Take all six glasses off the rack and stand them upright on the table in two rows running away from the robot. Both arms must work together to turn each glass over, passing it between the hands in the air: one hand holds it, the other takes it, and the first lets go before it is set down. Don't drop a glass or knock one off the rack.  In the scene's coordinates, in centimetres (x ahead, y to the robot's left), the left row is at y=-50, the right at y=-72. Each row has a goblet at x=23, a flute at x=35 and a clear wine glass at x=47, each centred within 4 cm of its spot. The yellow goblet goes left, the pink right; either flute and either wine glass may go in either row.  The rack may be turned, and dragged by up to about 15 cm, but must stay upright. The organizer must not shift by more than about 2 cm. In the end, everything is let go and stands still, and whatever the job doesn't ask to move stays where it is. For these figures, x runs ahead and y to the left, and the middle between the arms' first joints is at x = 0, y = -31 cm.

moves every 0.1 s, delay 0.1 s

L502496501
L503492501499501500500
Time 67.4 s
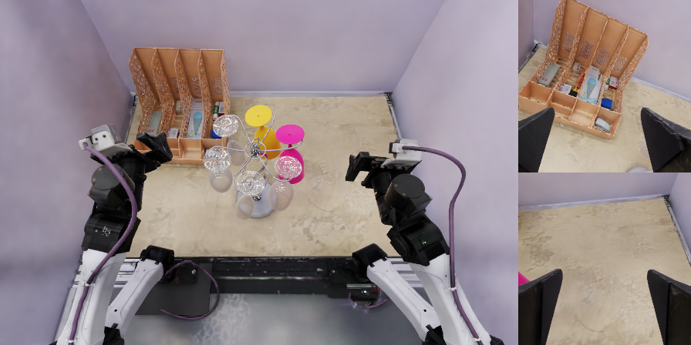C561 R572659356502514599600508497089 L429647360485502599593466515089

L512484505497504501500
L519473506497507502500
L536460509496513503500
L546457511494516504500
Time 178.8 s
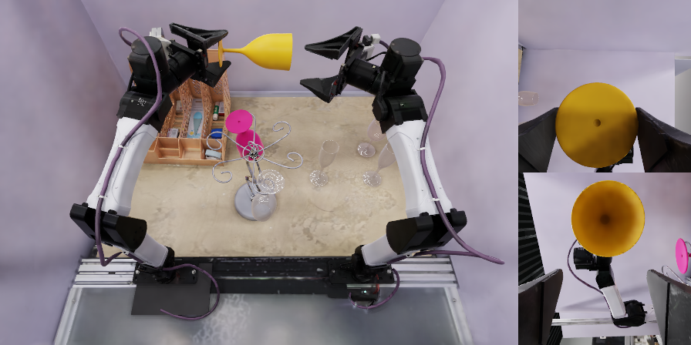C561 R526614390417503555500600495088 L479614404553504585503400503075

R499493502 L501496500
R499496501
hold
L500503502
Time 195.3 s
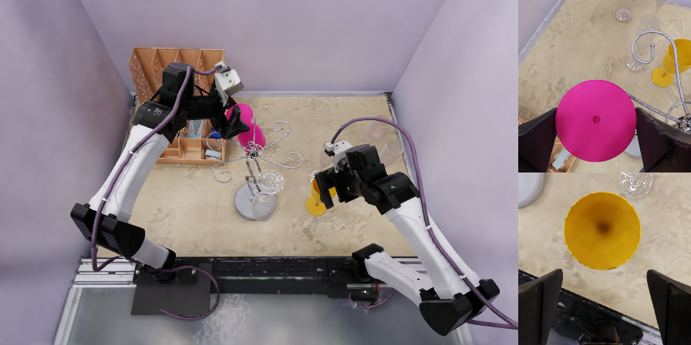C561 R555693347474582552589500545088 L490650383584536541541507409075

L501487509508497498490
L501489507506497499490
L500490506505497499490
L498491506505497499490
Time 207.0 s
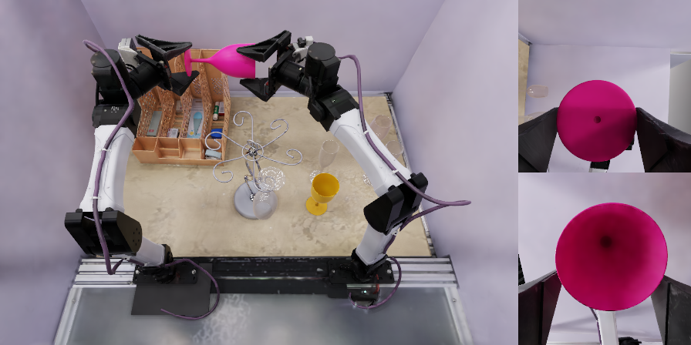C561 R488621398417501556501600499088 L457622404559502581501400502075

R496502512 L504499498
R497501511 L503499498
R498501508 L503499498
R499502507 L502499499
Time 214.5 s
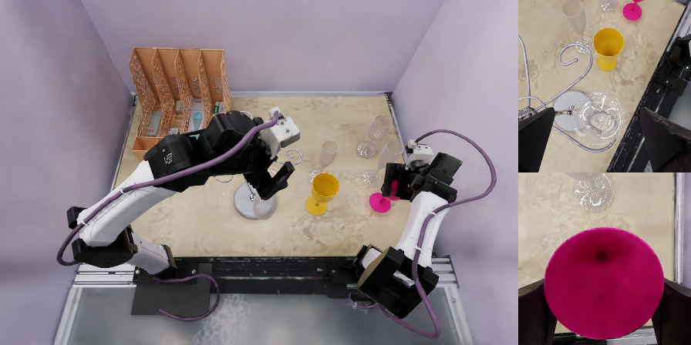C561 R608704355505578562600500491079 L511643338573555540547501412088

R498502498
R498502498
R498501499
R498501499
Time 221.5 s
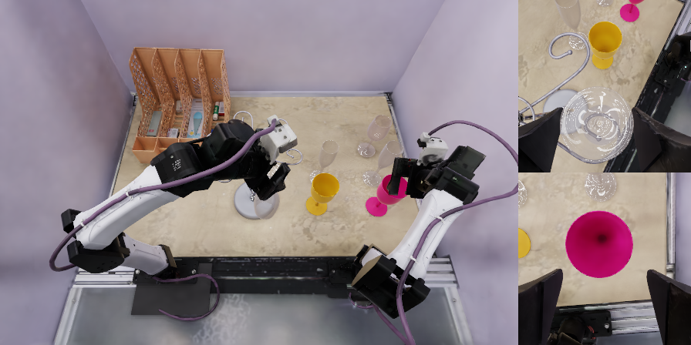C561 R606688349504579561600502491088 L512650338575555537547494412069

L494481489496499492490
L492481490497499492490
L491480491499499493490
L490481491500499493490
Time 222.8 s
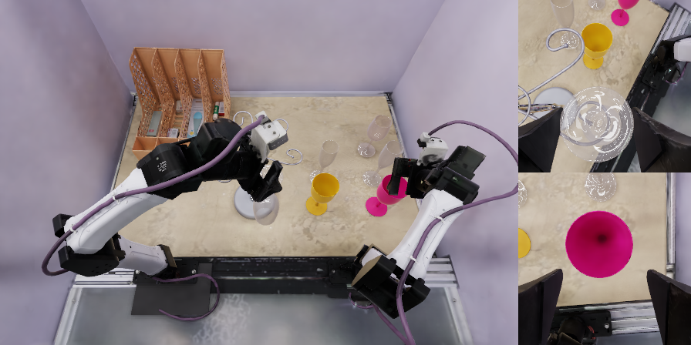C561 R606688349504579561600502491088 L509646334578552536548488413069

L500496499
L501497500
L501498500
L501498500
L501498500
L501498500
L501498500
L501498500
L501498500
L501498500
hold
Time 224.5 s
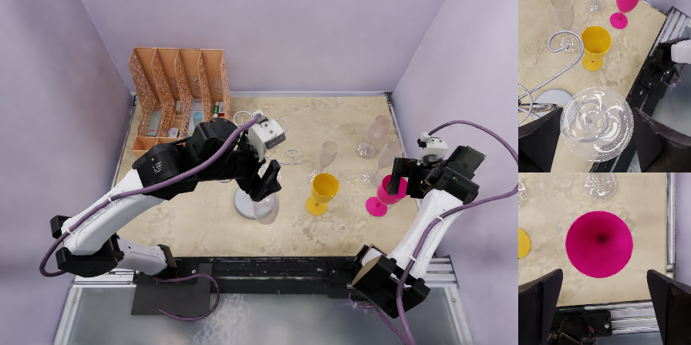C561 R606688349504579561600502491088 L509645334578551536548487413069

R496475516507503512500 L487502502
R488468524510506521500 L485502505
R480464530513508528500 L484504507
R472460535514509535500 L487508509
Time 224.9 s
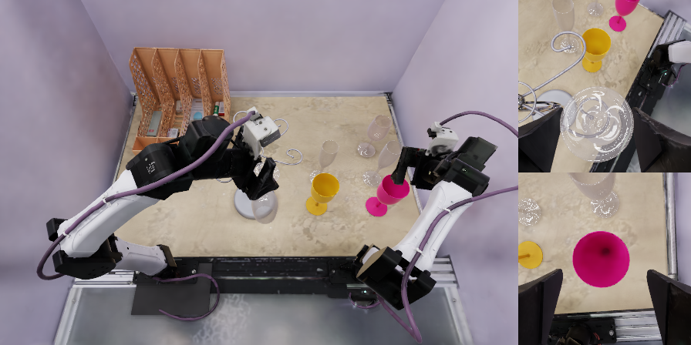C561 R607680355499574567599511489088 L507643335580548536548486413069

R467458537516510539500 L489511510499501504490
R465453539516509542500 L491512513499501504490
R465450539516508543500 L493511515499501504490
R466446536515506543500 L496511518500501504490
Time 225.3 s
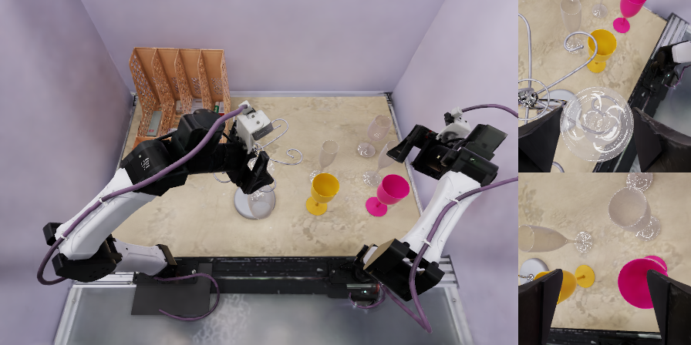C561 R600670365484562577588544483088 L504642338579548537549486414069

R467444533514505543500 L499510519499502504490
R469443526513503543500 L504509521500502503490
R470441522512501543500 L507506520500502502490
R472442516510498542500 L512505516
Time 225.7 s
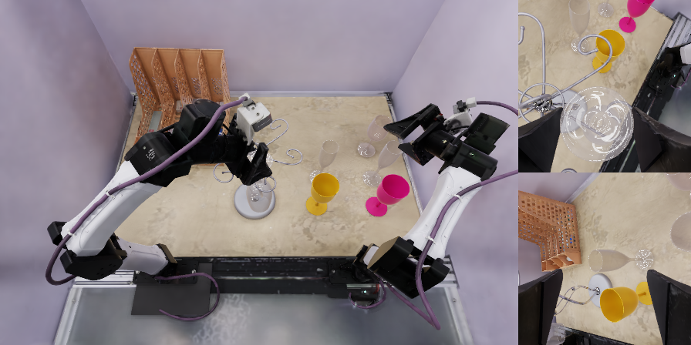C561 R591654375467539586559579486088 L504644344578550537549485414069

R472445511509496541500 L517502513
R473450503507493539500 L522501510
R475456497505492538500 L525501506
R478463491503492532500 L527501501
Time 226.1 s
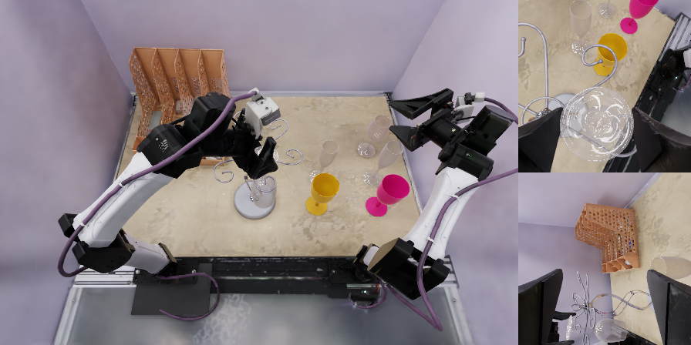C561 R585641378456520588531595494088 L508645347578551536549485414069

R481468489502492527500 L528499497
R485476489502493520500 L524498494
R488483491501494515500 L521498493502497499490
R492491493500496511500 L516499491501497499490
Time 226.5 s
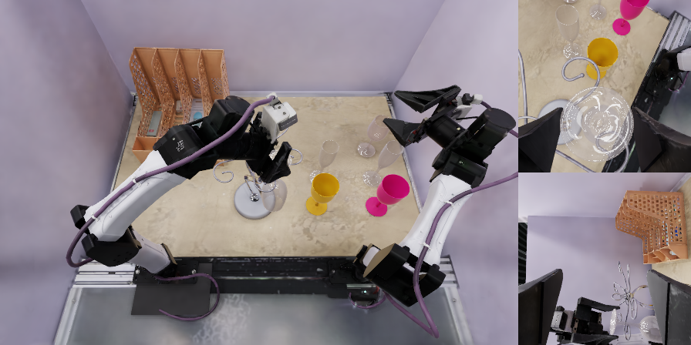C561 R580631375447504585506600498088 L516645343579552533546486412069

R495495496499497508500 L514499491501496499490
R496500497499498506500 L511499493501496499490
R498502498499499504500 L509499495501496499490
R499505499498500503500 L506499499502496499490
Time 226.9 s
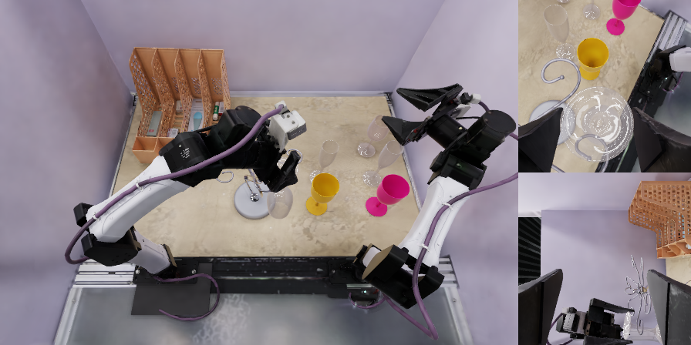C561 R579629374444501583500600499088 L519646338579552533546486412069

R499505500 L504499503502496499490
R500506500 L503499505502497499490
R500506500 L503499506501497499490
R500506500 L503499505
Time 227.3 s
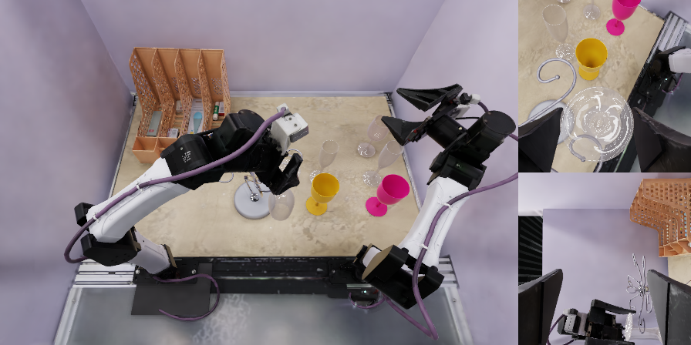C561 R579629374444501583500600499088 L519645338578552534547487413069

R500504501 L503500504
R501503502 L502500503
R501502502 L502501502
L501503501
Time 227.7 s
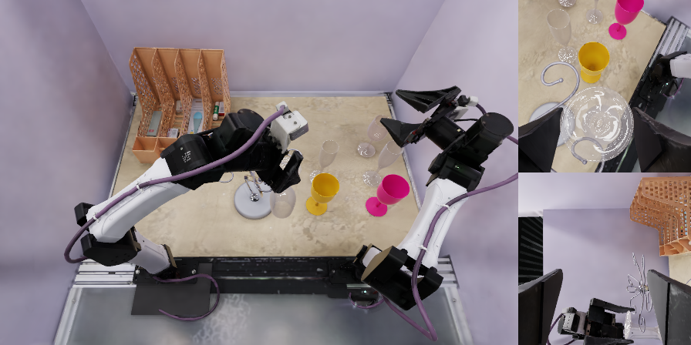C561 R578630373444501583499600498088 L520644339578550536549487414069

L501503500
L501503499
L500503499
L500502499
L500502499
hold
L500502499
L500502500
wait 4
L502501496
L504501493499499499490
L508499488497496495490
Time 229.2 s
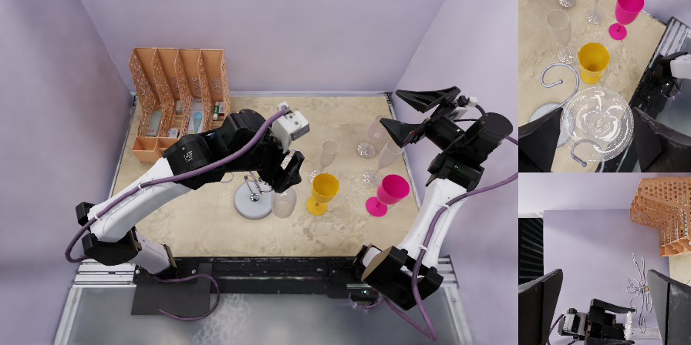C561 R579630374444501583498600498088 L521645338578551536548487413069

L511497485495493490490
L509490488492487483490
L505477492490482476490
L497462503488477467490
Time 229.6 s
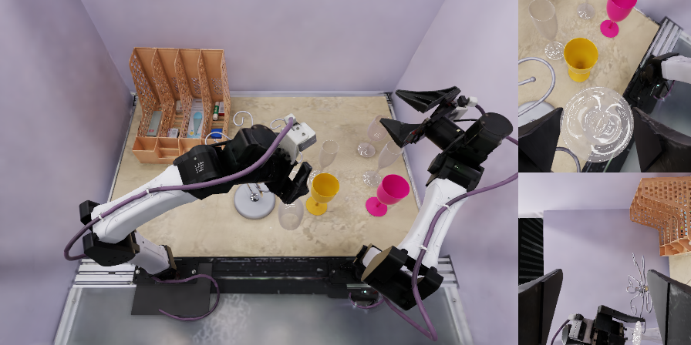C561 R579630374444501583498600498088 L525650334578551536552479417069

L491453512486473461490
R500498500 L484452525485472459490
R500496500 L479451532484471458490
R496491499501498500500 L473452544484471458490
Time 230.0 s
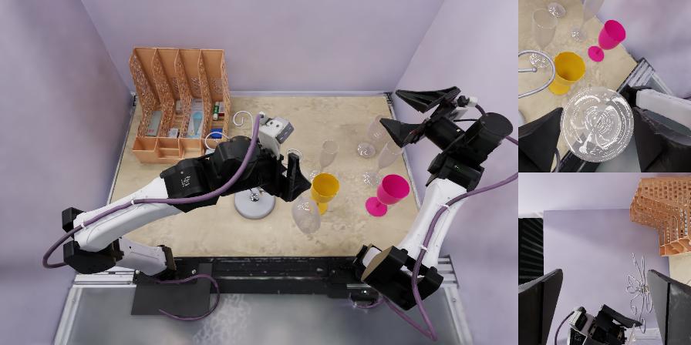C561 R579630374444501583498600497088 L522643336581531550559450437069

R493485498501497500500 L467454552483471459490
R483483494502493499500 L462456556484473459490
R474481490502489499500 L460457556485474460490
R462483486503485499500 L458459556485476461490
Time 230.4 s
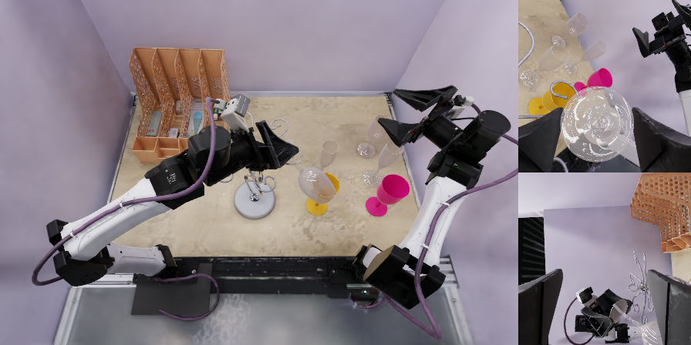C561 R577630374442502581497600495088 L514636350572518567554426461069

R455486484503483499500 L457461555486477461490
R449487482503481499500 L456463554487479462490
R446486481504481499500 L457468552488481464490
R450483483504484499500 L465472542490484468490
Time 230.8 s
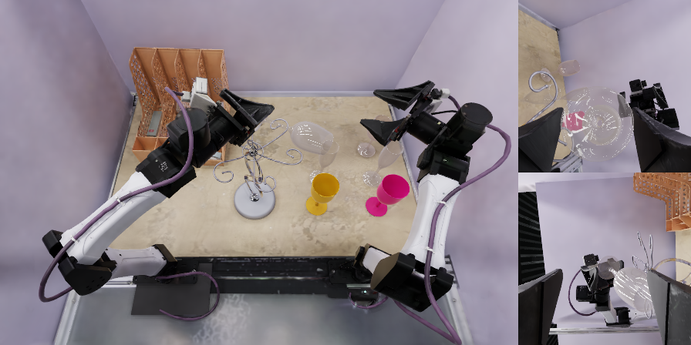C561 R563629372428502570497600495088 L501629369556508583535407485069

R455480487504488499500 L473477535491487472490
R466477491504493499500 L484483523493491478490
R474475495504496499500 L487484516495493482490
R483477499504499499500 L488481509498494486490
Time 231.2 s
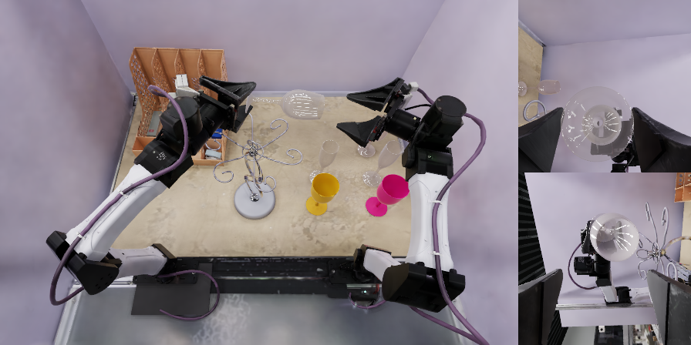C561 R547627368417502556498600495088 L494627380545507589513401501069

R488481501503500499500 L488480506500494488490
R491483501503501499500 L489480505502494491490
R493483499504501499500 L490481504502495493490
R495483498505501499500 L491481504503496494490
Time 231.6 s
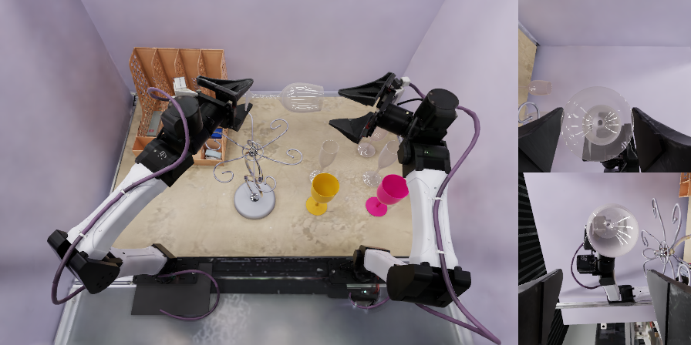C561 R543625369417503555498600492088 L493627381543507590507400504069

R496483498506501499500 L492482503503497495490
R497484498506500499500 L493482502504497496490
R498484497506500499500 L493482502504497496490
R499484497506500499500 L494485501504498497490
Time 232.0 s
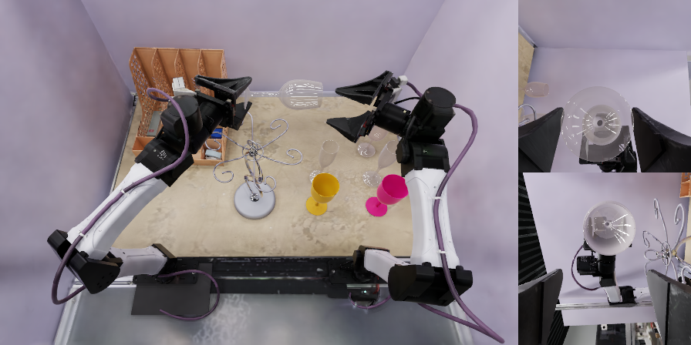C561 R542625369417503555498600492088 L492626381542505591505400504069

R499484496506500499500 L496490501502499498490
R499484496506500499500 L498496500
R499484496506500499500
R500487496505500499500 L501502499
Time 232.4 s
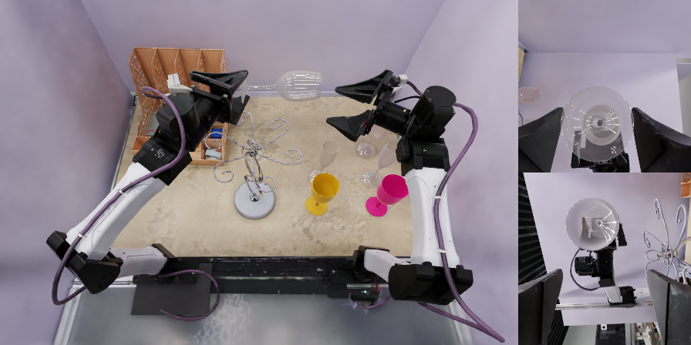C561 R542624369417502555498600493088 L490622382540501592502400501069

R500492497504500499500 L501503499
R500498499 L501503499
L501503499
L501503499
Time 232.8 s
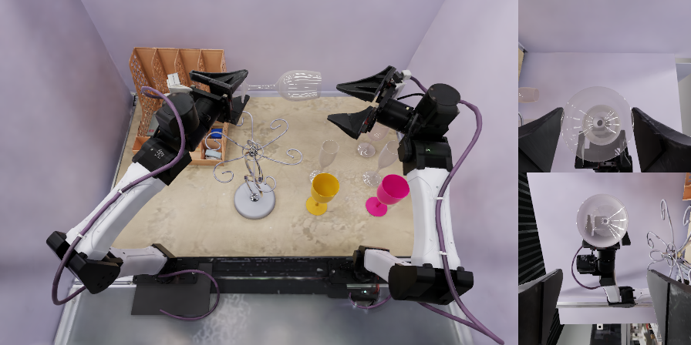C561 R542621368417501555499600497088 L490622382540501592502400501069

L501503499
L501503499
L501503499
L501503499
L501503499
L501503499
L501503499
L500502499
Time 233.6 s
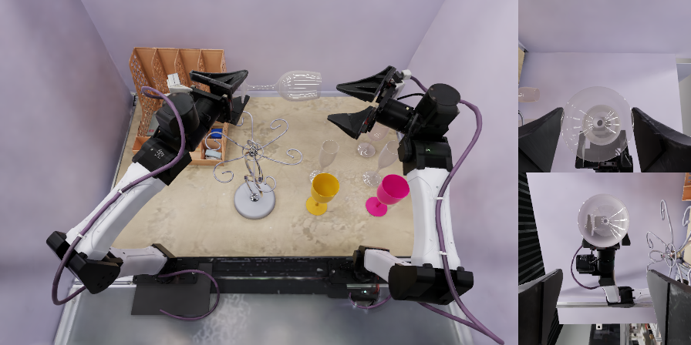C561 R542621368417501555499600497088 L490622382540502592502400501069

hold
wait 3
R497500500
R494500500
R485500501
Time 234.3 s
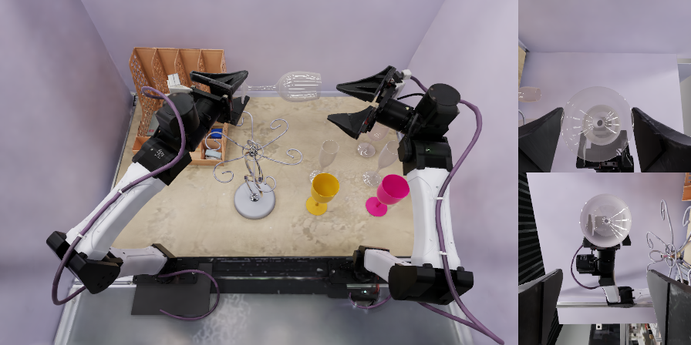C561 R541621368417501555499600498088 L490622382540502592502400502069

R478501502
R469501507
R464501512
R464502521499503500500
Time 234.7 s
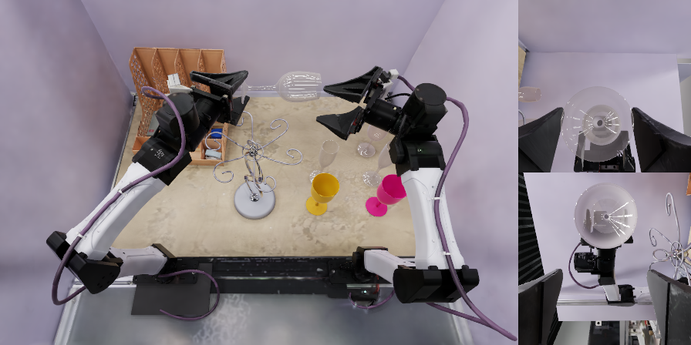C561 R532621367415501552500600497088 L490622382540502592502400502069

R469501527500505500500
R478498528501506500500
R485495526502506500500
R490492522503504501500
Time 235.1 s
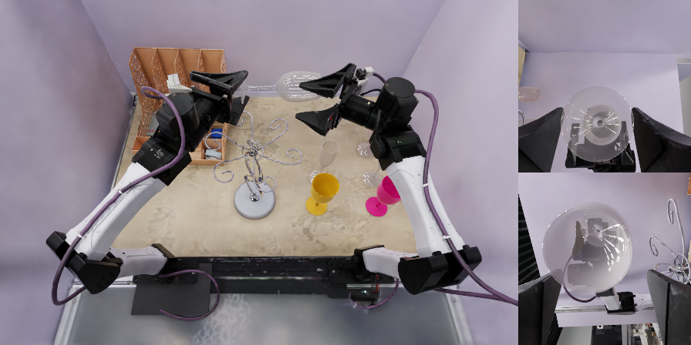C561 R522624374415504553501600494088 L490622382540502592502400501069

R493491519503503501500
R494493515503502501500 L501502501
R495494510 L501502501
R496493508 L501502501
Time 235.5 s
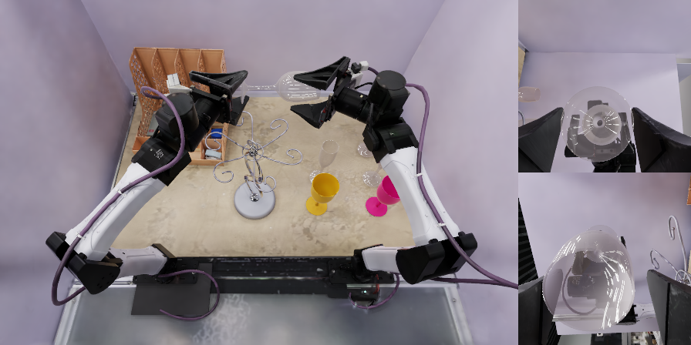C561 R520624378416503555500600495088 L490622382540502592502400501069

R497493508
R497493510
R497494510
R497495509
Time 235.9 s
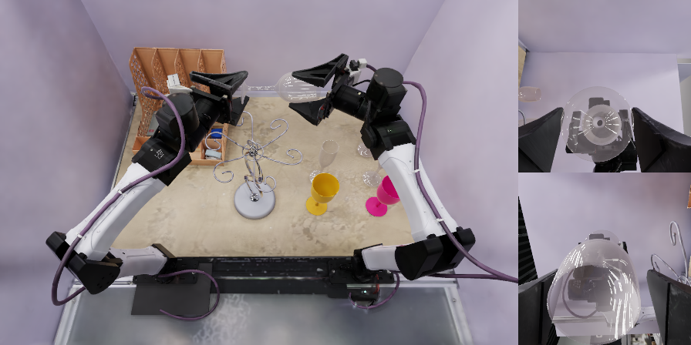C561 R519623381417503555500600495088 L490622382540502592502400502069

R498494506
R498494504
R499493503502500500460
R499494502502500500460
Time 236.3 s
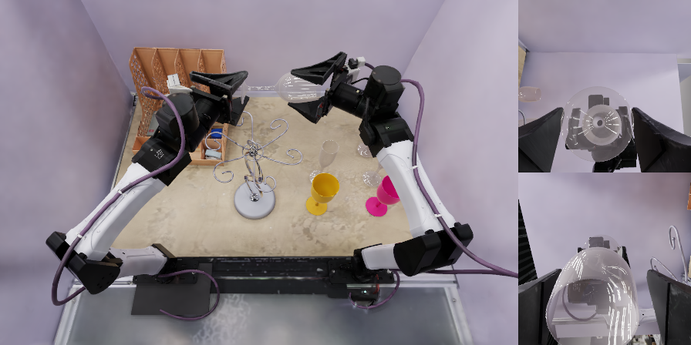C561 R519623382417503555500600495083 L490622382540502592502400502069

R499494502502500500460
R498497501501500500460 L500498500
R499497501501500500460 L500498500
R499497501501500500460 L501498500
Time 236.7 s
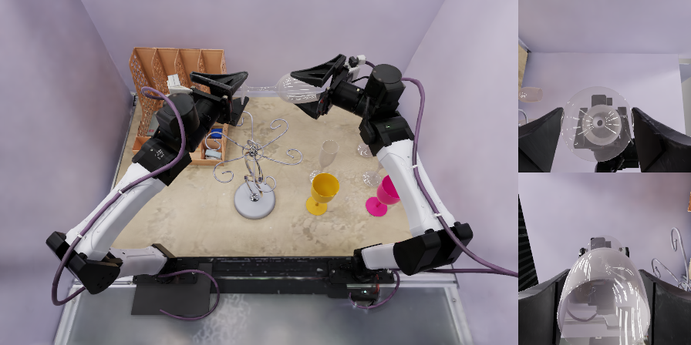C561 R519623382417502555500600496068 L490623382540503592503400502069

R499498500 L501498500
R499498500 L501498500
hold
hold
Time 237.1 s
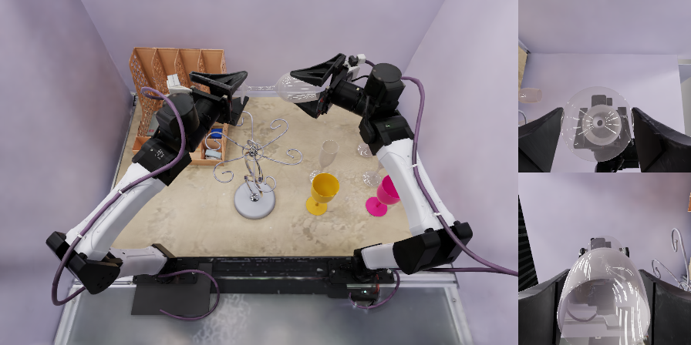C561 R519622382417502555500600497068 L490623382539502592503400502069

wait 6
L501499499
L502499499
L502499499
L502499499
hold
hold
L501499500500500499520
L500499500500500499520
L500499500500500499520
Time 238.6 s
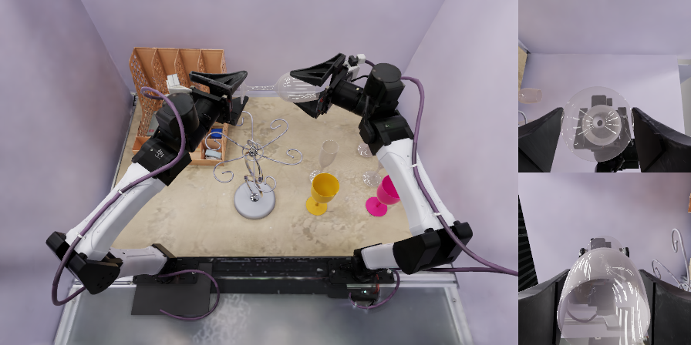C561 R519622382417502555500600497068 L490622382540502592501400502078

R502499501 L498502502
R503499501 L497504503500497503500
R503499501 L496505503500497504500
L496505503500497504500
R506500500 L491505502500497504500
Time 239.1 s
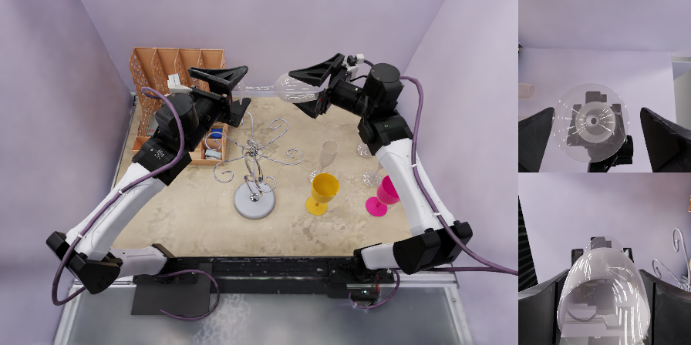C561 R518622382417502555501600497068 L491621381542501591499400501088

R511500501 L487504502500498503500
R523504508501501498490 L478505500501499507500
R532509513501503495490 L469505498501499512500
R532521526503505487490 L465506493504501524500
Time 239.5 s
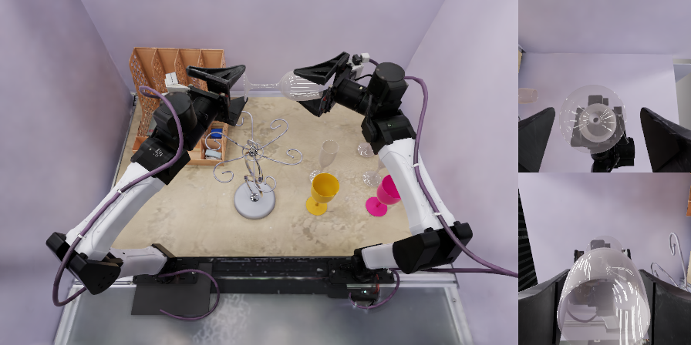C561 R524622385419502559501600499068 L486621383539501592503400500088

R528533537503507481490 L468507488505503534500
R520551545502508473490 L472508484507504544500
R518566549500509467490 L474512483508505550500
R518576547499509462490 L473520481507505555500
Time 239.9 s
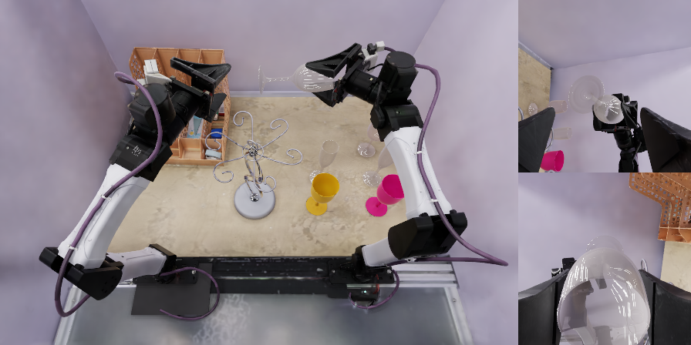C561 R531630398425512565521598505068 L477618381538504592533406491088

R520579544500509459490 L470525481506504557500
R521582535499506456490 L466528479506503558500
R521583528498503454490 L463530477506503558500
R521583521496499453490 L457532473506502558500
